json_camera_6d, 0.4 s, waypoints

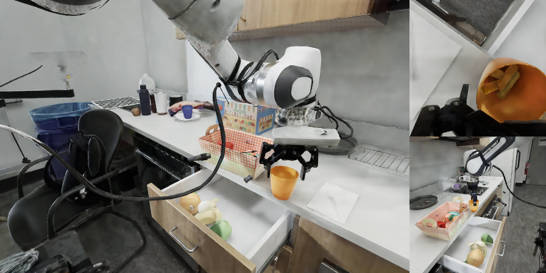R 232 120 584, 2 93 36, -98 -5 17, 88. Camera 587, -2 -93 -36
{"arm": {"position": [0.232, 0.120, 0.584], "rotation": [-0.178, 0.359, -0.916, -0.984, -0.046, 0.173], "gripper": 0.088}}

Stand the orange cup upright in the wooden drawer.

{"arm": {"position": [0.231, 0.121, 0.583], "rotation": [-0.179, 0.356, -0.917, -0.984, -0.049, 0.173], "gripper": 0.084}}
